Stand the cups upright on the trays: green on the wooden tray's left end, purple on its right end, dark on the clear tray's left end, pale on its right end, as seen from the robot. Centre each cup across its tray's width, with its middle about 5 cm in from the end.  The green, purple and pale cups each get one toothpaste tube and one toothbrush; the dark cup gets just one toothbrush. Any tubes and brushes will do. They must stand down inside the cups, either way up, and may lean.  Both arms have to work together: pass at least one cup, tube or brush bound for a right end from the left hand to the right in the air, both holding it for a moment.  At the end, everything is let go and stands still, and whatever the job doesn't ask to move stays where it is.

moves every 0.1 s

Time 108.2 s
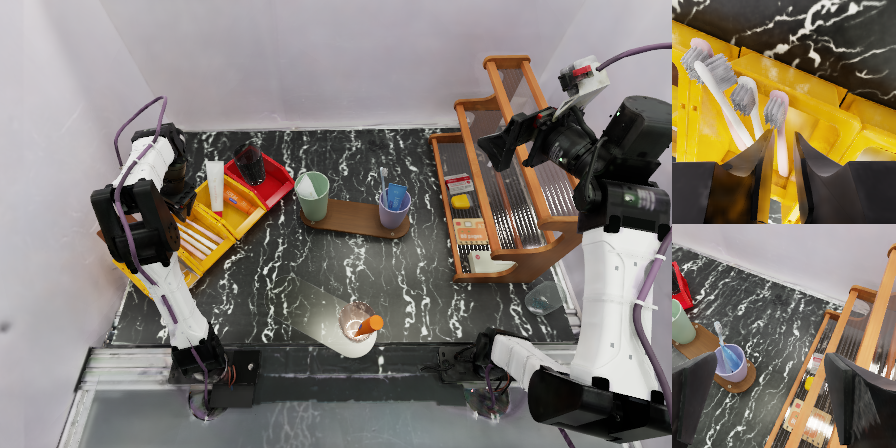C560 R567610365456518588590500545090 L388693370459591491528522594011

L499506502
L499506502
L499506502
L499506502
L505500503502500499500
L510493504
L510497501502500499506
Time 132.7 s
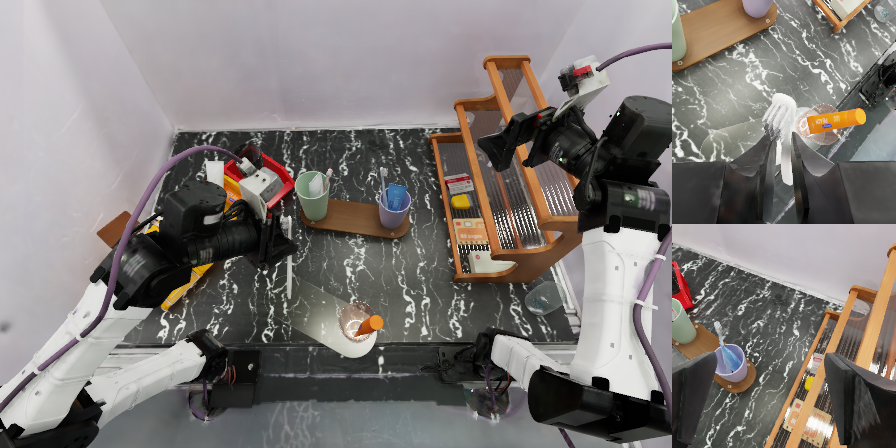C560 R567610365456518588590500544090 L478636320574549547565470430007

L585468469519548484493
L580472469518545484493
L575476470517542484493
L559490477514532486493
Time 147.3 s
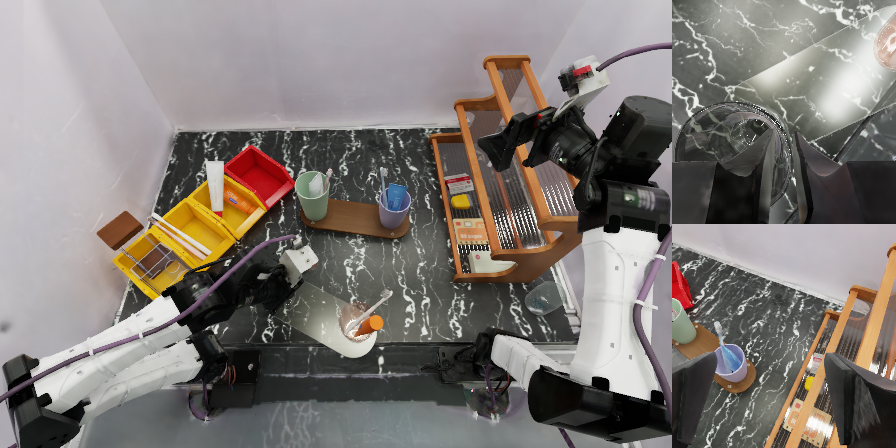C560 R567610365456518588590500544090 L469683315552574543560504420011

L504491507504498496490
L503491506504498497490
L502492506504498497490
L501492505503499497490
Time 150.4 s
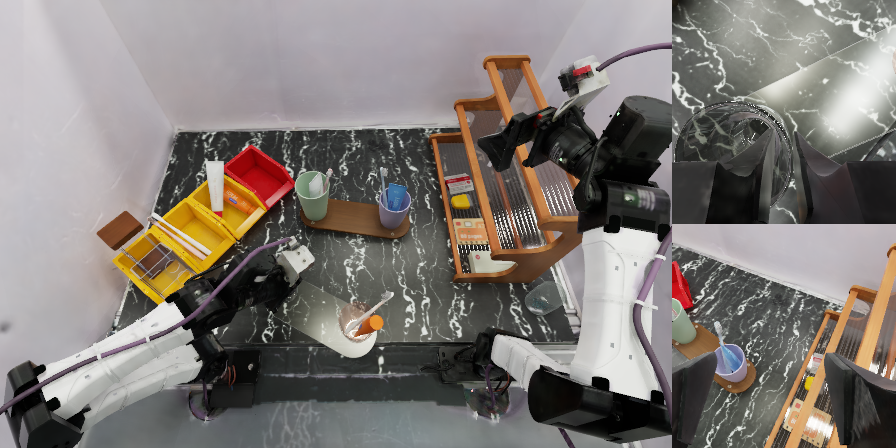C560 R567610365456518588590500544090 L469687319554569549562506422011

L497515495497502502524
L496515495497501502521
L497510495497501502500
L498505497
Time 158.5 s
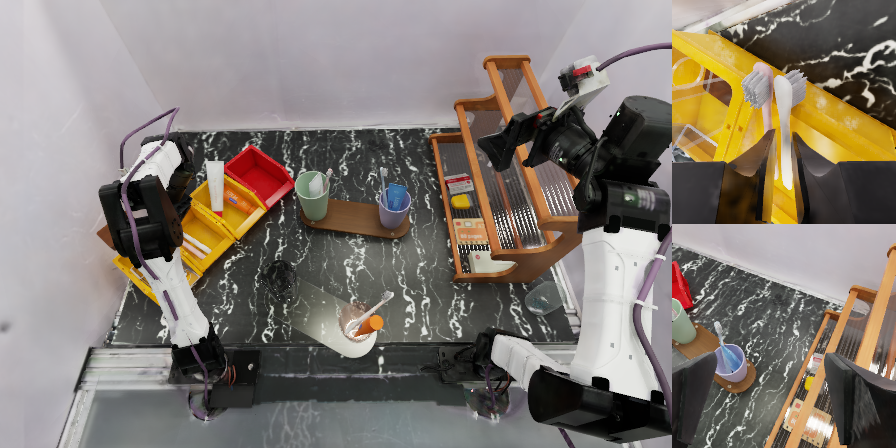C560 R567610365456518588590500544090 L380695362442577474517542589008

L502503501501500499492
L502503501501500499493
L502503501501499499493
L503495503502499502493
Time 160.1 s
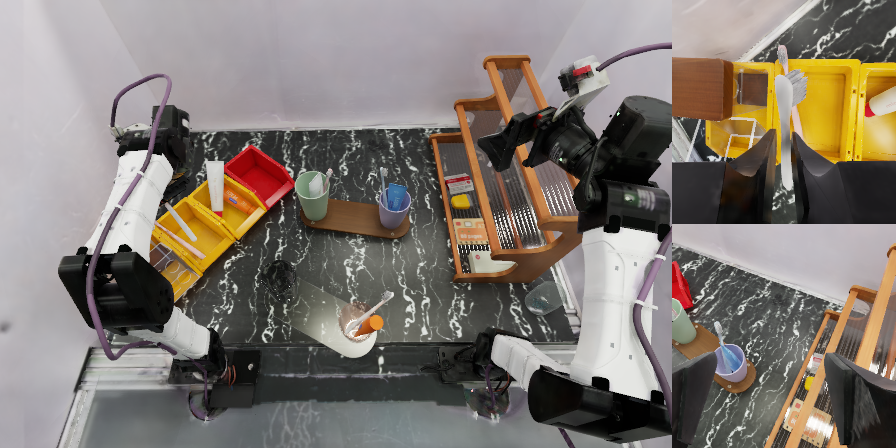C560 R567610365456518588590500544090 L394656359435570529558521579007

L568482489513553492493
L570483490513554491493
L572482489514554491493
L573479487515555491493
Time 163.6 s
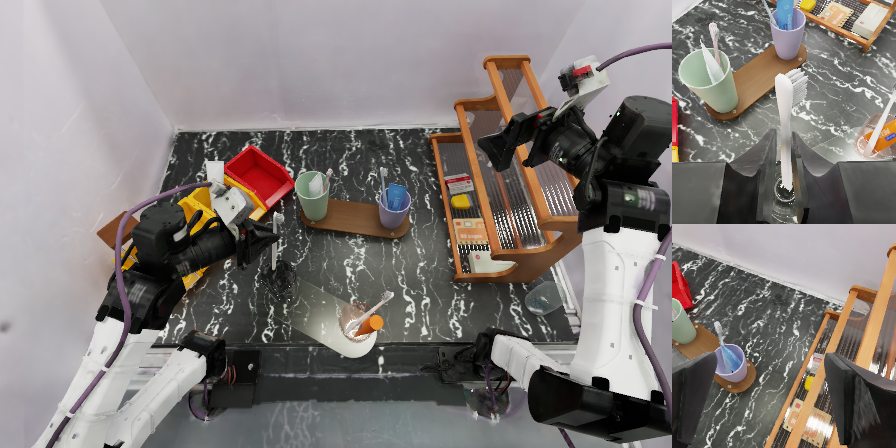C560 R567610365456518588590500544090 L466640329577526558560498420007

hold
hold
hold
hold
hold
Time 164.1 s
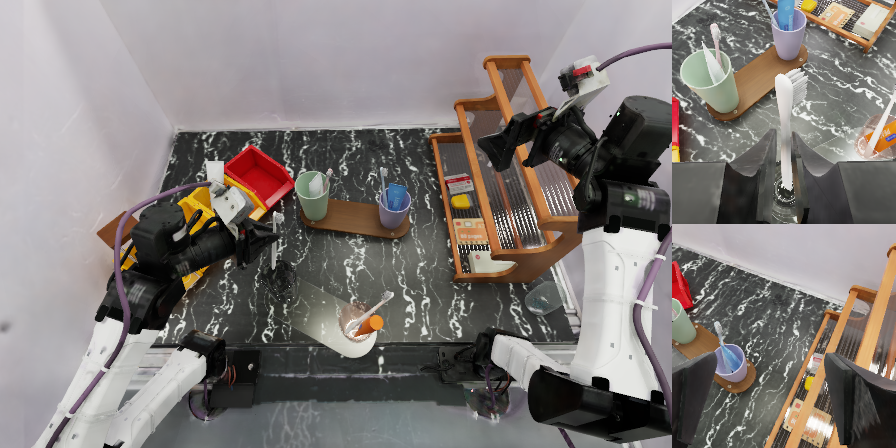C560 R567610365456518588590500544090 L466640329577526558561498421007

L499509502501499500493
L499516504503499499493
L498534505503499499493
L498550506
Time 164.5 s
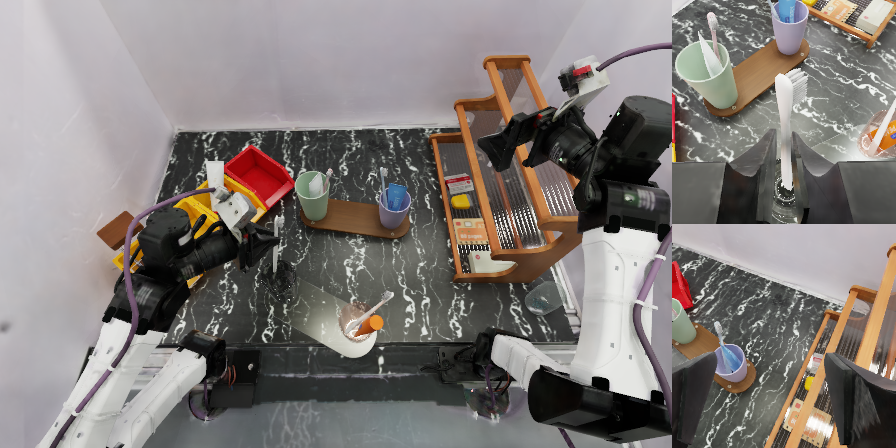C560 R567610365456518588590500544090 L466647329577527558561497421007

L498558506503499499493
L499558506504499498493
L499555506504500498493
L500549505504500498493
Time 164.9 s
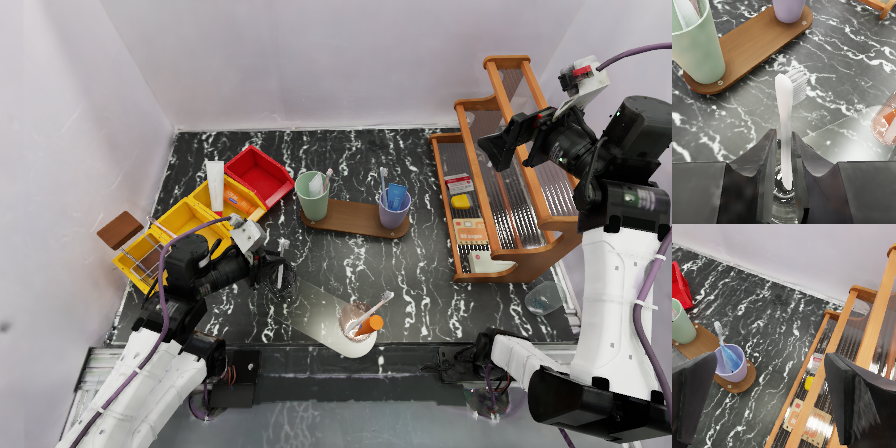C560 R567610365456518588590500544090 L465667328576529558561496421007

L501536504504501499493
L503528501503502499493
L503515501503502499493
L503508501503502499493
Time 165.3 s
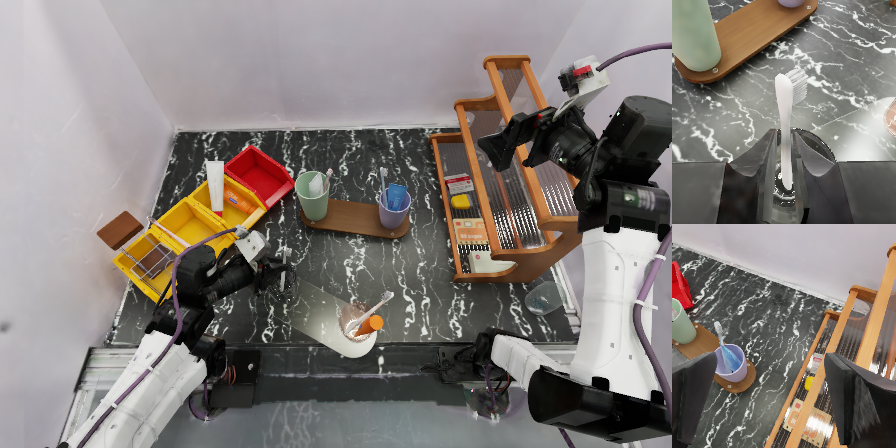C560 R567610365456518588590500544090 L465675329576528558562496421007

L502504501503501499493
L501505500
L501507499501501499514
L501508499501501499513
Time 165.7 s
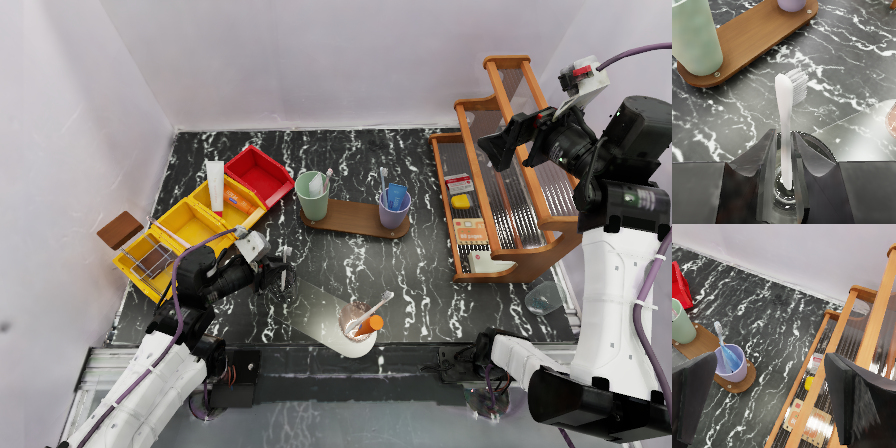C560 R567610365456518588590500544090 L465675329576527559561497421013

L501507499500501500511
L501502499
L501499500
hold
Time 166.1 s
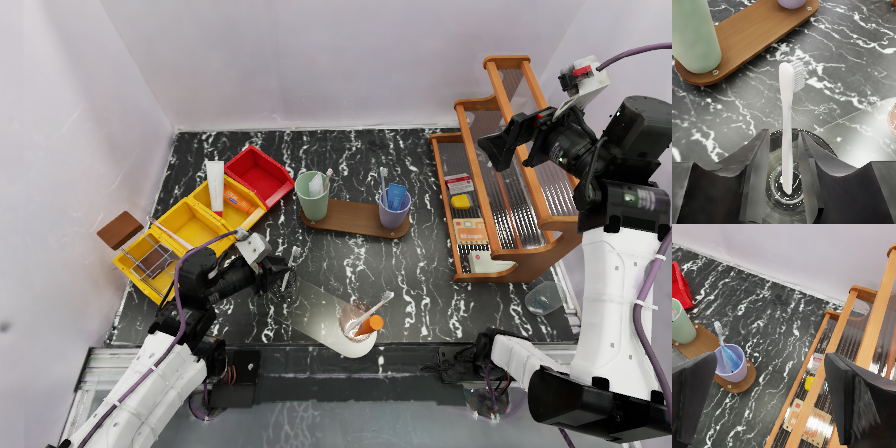C560 R567610365456518588590500544090 L465676329577527558561497421019

L495497490498503500500
L489495481495504501500
L480484474492504503508
L475470470490503504508
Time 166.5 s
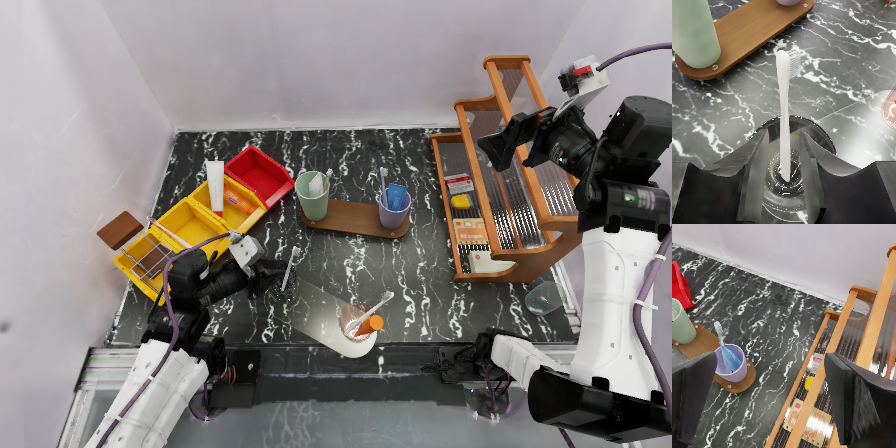C560 R567610365456518588590500544090 L461672326577527558561498420024

L479453476489502508527
L484449480485501512521
L491450486483502514536
L491453491482502515522
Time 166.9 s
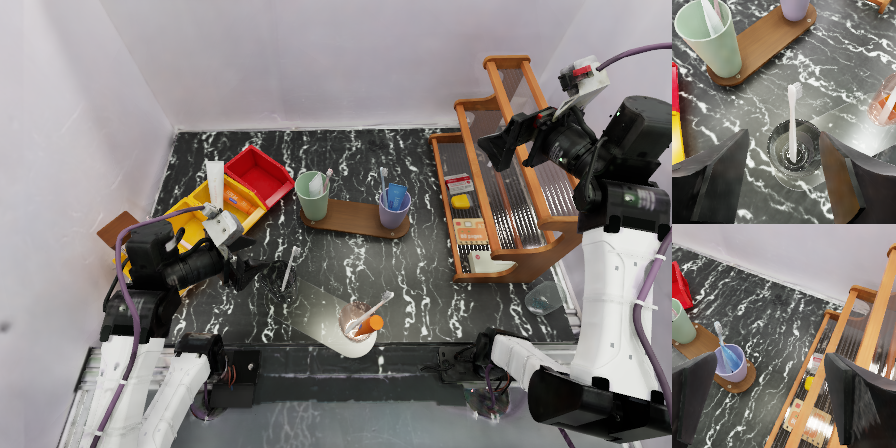C560 R567610365456518588590500544090 L457650325574535557561500420061

L488463496484500514530
L486469499486498513515
L488481497489498510517
L491488494492499507507
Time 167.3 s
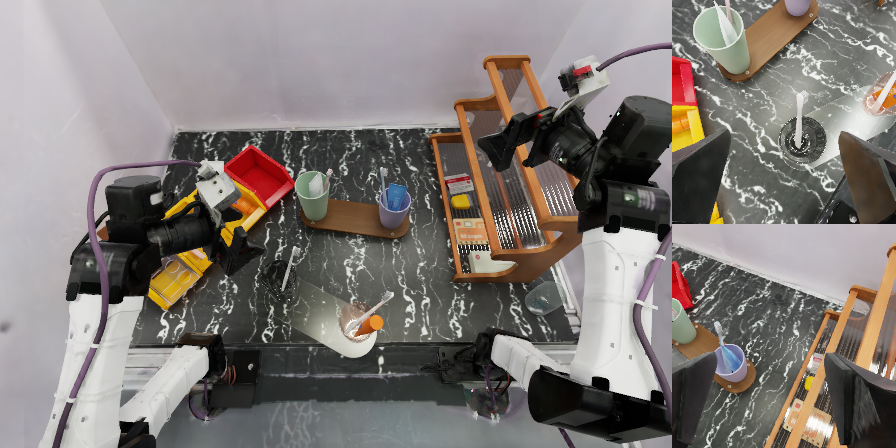C560 R567610365456518588590500544090 L455637328571547553560500420087

L493498492493500504505
L495500491495499503500
L496501492496499502500
L497500493496499501500
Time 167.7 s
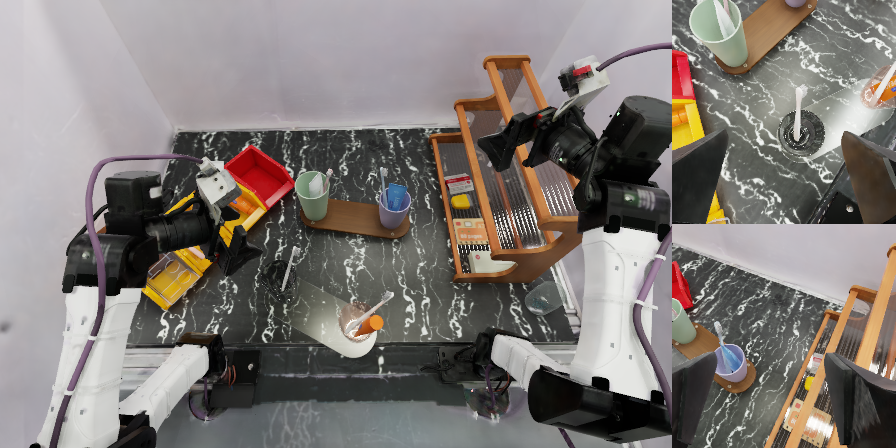C560 R567610365456518588590500544090 L454637327570550551559499420089

L497500494497499501500
L497499495497499501500
L497499496497499501500
L497500498
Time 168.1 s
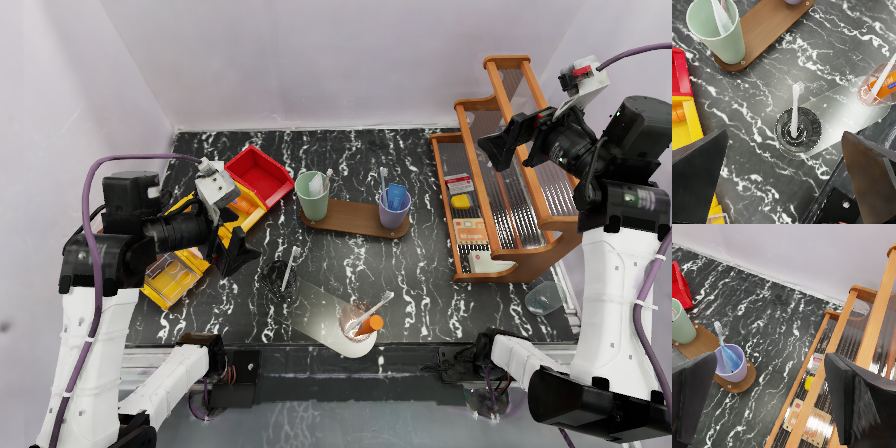C560 R567610365456518588590500544090 L454637326570551550560498420089

L498502499
L499502499
hold
hold
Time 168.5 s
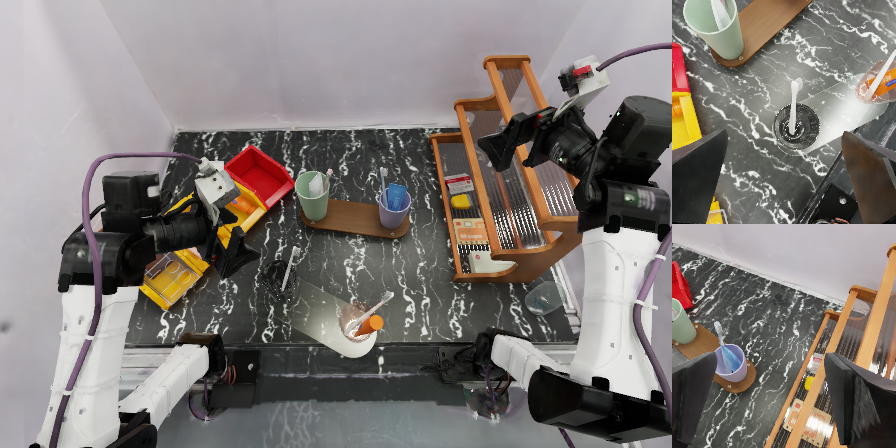C560 R567610365456518588590500544090 L453637326569552550560496420089

hold
hold
hold
hold
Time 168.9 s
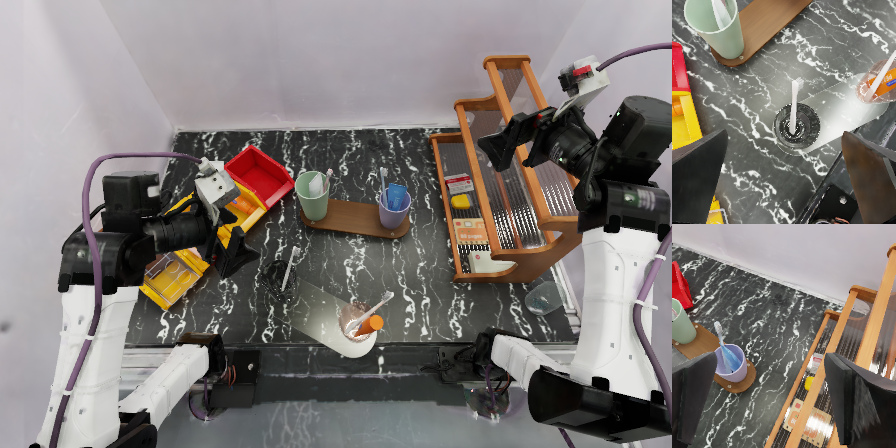C560 R567610365456518588590500544090 L453637326569552550560496420089

hold
hold
hold
hold
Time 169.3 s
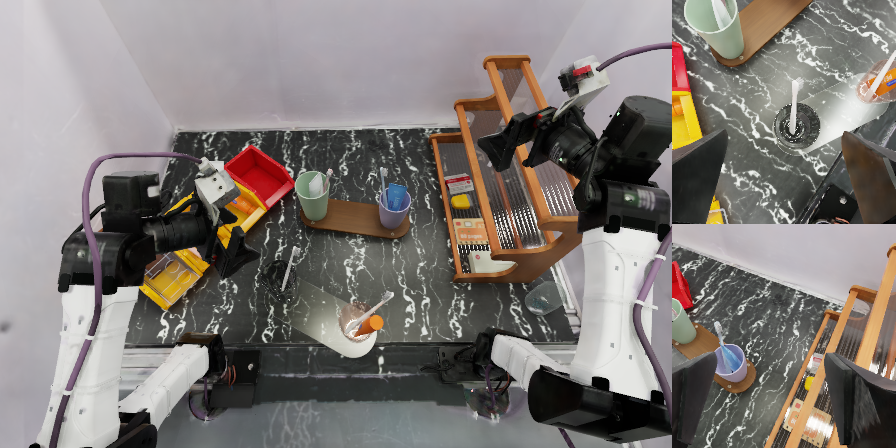C560 R567610365456518588590500544090 L453637326569552550560496420089

hold
hold
hold
hold
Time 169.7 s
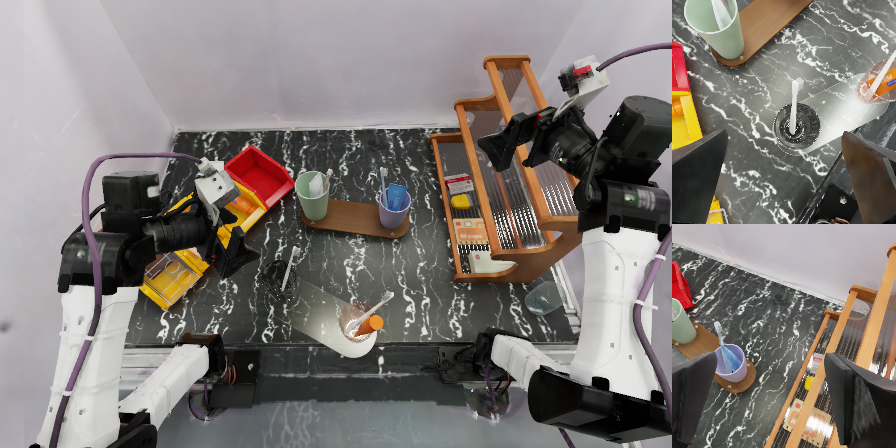C560 R567610365456518588590500544090 L453637326569552550560496420089

done
